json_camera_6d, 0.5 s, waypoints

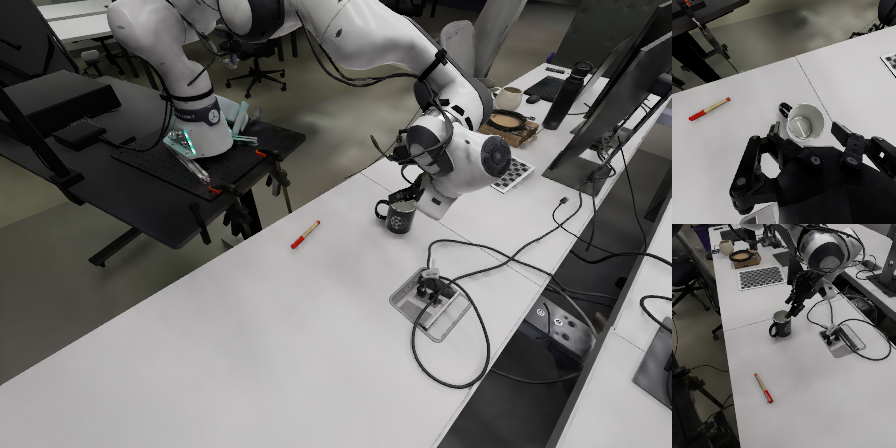R 195 -75 812, -21 11 97, 94 -26 23, 87. Camera 681, 0 -68 -73
{"arm": {"position": [0.195, -0.075, 0.812], "rotation": [-0.276, -0.960, 0.047, 0.938, -0.258, 0.232], "gripper": 0.087}}

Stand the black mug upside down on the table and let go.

{"arm": {"position": [0.209, -0.049, 0.835], "rotation": [-0.233, -0.972, 0.028, 0.952, -0.222, 0.211], "gripper": 0.087}}
